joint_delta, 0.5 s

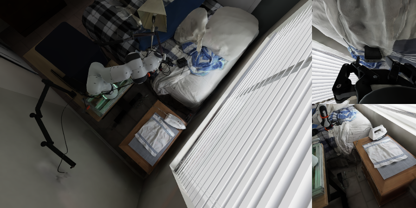R joints 37 66 40 -98 -143 124 104, 292 702 370, 65 56 -51, -76 52 -39, 87. Camera 616 -35 1624, -15 18 -97, 78 62 0

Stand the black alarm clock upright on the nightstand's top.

R514518490519496509503500
